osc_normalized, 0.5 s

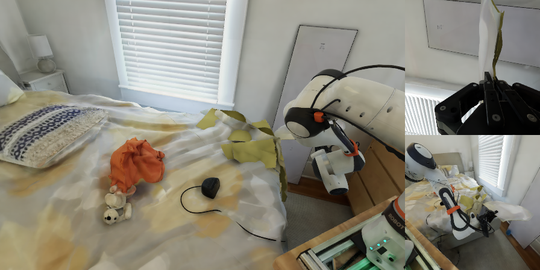R 526 -309 95, 84 -53 13, 5 -15 -99, 5. Camera -68 646 712, 75 -35 -56, -40 -91 4

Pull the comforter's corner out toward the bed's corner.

[0.042, -0.051, -0.209, 0.178, -0.060, 0.003, 1.00]
